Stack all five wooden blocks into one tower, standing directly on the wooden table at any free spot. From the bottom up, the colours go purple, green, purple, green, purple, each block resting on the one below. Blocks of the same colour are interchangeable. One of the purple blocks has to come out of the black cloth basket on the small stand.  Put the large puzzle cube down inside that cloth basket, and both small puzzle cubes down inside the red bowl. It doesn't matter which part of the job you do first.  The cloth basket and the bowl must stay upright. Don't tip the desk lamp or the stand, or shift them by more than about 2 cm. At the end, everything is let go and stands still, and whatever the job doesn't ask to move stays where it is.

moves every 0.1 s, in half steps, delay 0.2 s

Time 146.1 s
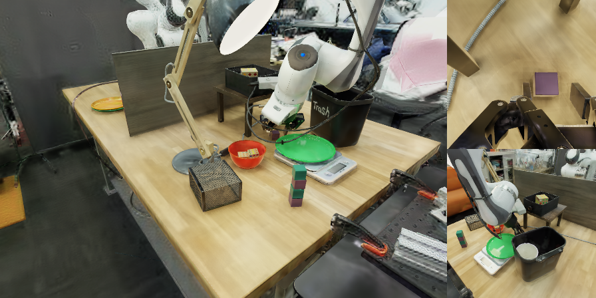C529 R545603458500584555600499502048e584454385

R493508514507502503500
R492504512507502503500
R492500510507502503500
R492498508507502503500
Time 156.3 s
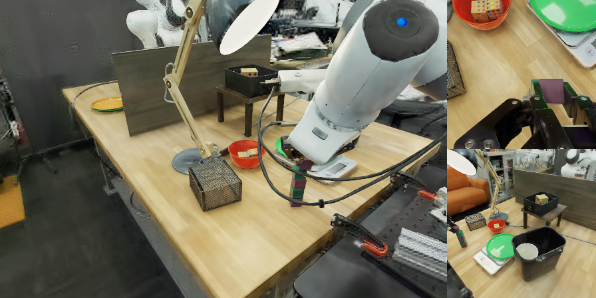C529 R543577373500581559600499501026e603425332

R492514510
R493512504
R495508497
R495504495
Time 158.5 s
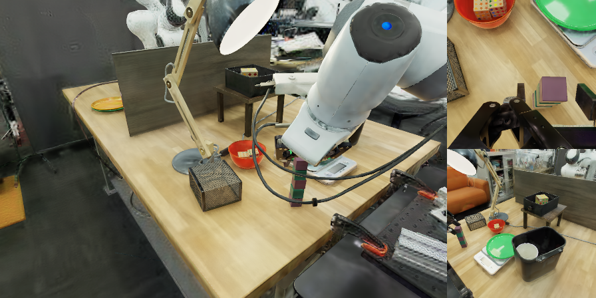C529 R541579375500582557600500501059e600426335

R501496504
R501496504
R501496504
R501496504
R501496504
R500488498
R501482494
R500468484
R502458473
R482440467
R466426465
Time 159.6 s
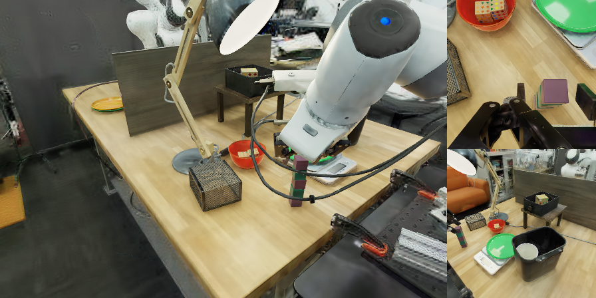C529 R540577375500582557600501500059e602426333

R453424473
R447428481
R460440486
R475450487
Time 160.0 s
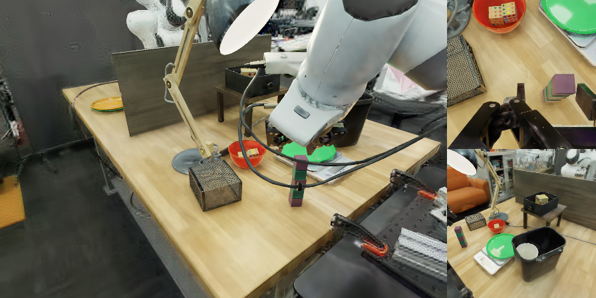C529 R534568371499582557600501500059e609425328

R489468486
R497482486
R503492487
R505496487
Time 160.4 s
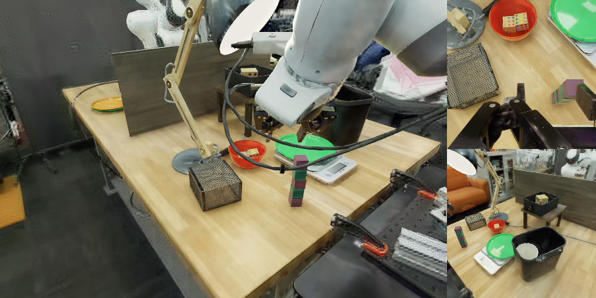C529 R529561371498581558600502500059e612425326

R505498487
R505498487
R504496489
R501496494
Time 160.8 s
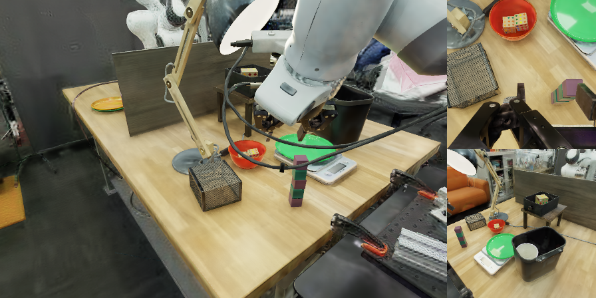C529 R530561371499582558600501500059e613425325

R500496498
hold
hold
hold
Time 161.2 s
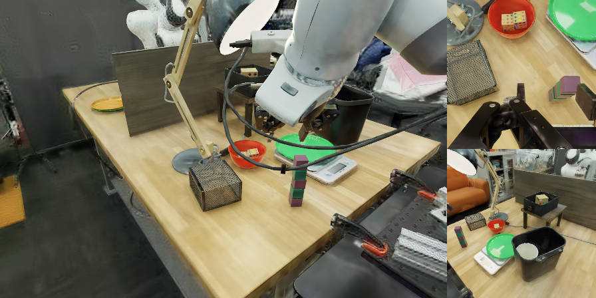C529 R530560370500582558600500501059e614425325

hold
hold
hold
hold
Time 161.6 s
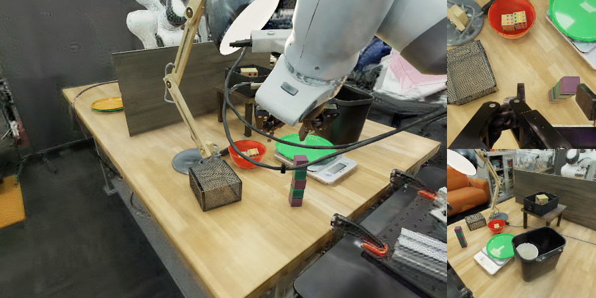C529 R530560370500582558600500501059e614425325

hold
hold
hold
hold
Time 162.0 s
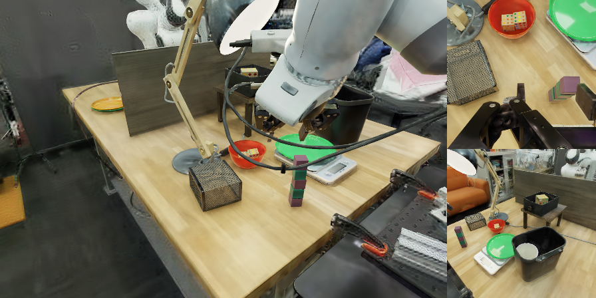C529 R530560370500582558600500501059e614425325

hold
hold
hold
hold
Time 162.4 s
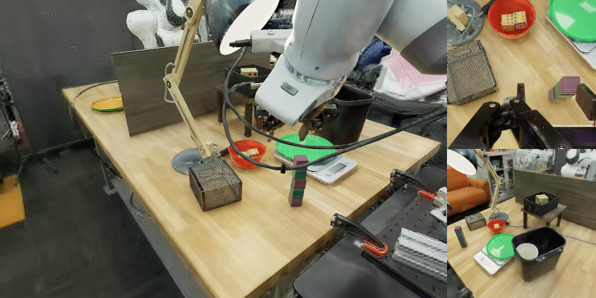C529 R530560370500582558600500501059e614425325

done
